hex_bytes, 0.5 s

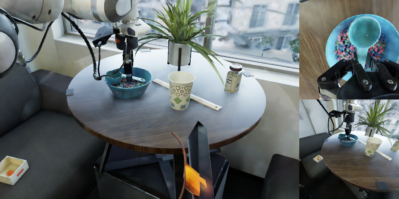R -73 419 837, 2 100 0, -3 0 100, 27. Camera 488, 0 53 85, 100 0 0

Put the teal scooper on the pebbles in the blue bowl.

7FF7FD7FF80B7E67FEFFD
